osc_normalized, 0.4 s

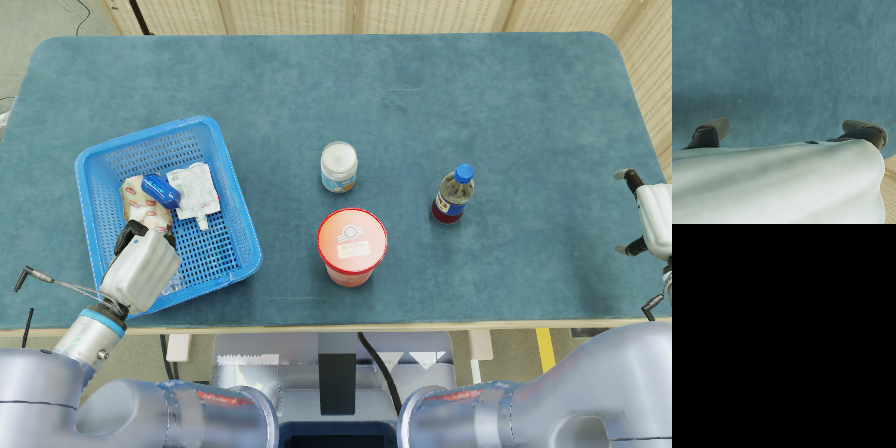R 325 -456 174, 45 12 -88, 89 6 46, 104, tips -5 74 138, -12 162 141, -21 84 90, -36 87 74, -51 84 64. L 264 309 176, 54 48 -70, 66 -75 0, 28, tips 8 96 116, 29 121 145, 29 83 90, 42 89 75, 56 85 62. Camera -17 8 841, 43 -1 -90, 0 -100 1

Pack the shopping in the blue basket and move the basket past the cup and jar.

[0.000, 0.000, 0.000, 0.000, 0.000, 0.000, -1.00, 0.000, 0.000, 0.000, 0.000, 0.000, 0.000, 0.000, 0.000, 0.000, 0.000, 0.000, 0.000, 0.000, 0.000, 0.000, -0.032, -0.024, -0.008, 0.046, -0.049, 0.006, 1.00, 0.000, 0.000, 0.000, 0.000, 0.000, 0.000, 0.000, 0.000, 0.000, 0.000, 0.000, 0.000, 0.000, 0.000, 0.000]
